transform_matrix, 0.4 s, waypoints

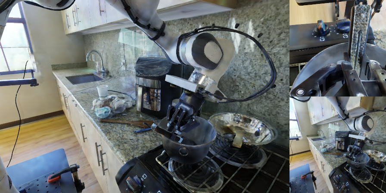R 490 -147 152, -57 11 -81, 16 99 1, 23. Camera 169 -435 443, 56 75 -34, 80 -60 -1
matrix: -0.803 0.164 -0.573 0.490 0.127 0.986 0.105 -0.147 0.583 0.012 -0.812 0.152; gripper: 0.023

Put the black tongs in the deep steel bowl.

matrix: -0.772 0.165 -0.614 0.504 0.129 0.986 0.102 -0.146 0.623 -0.001 -0.783 0.145; gripper: 0.000
